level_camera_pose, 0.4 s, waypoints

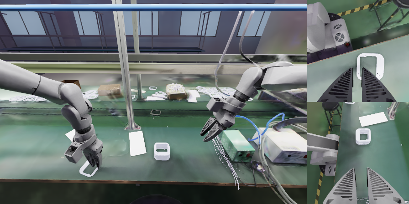R 260 466 454, -41 91 -1, -1 0 100, 33. L -288 593 382, -1 100 0, -95 -1 30, 24. Base. Camera 627, 0 50 86, 100 0 0
R565617363459591499499500600033 L428648345499600500405499530024 B500500500

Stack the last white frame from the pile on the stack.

L427650344499600500405499532025
